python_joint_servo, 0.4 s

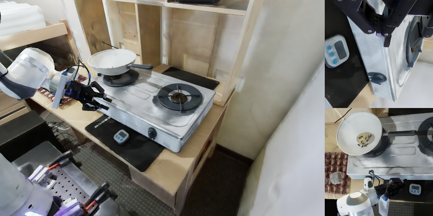R joints 7 3 31 -150 -70 106 40, 403 42 179, 40 -81 -43, 52 -19 83, 35. Camera 101 -466 624, 61 44 -65, 58 -81 -1
arm.servo_j([0.125, 0.058, 0.533, -2.622, -1.219, 1.858, 0.698])
arm.gripper.move(0.035)

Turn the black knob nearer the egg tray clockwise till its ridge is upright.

arm.servo_j([0.319, 0.289, 0.619, -2.586, -1.463, 1.722, 1.002])
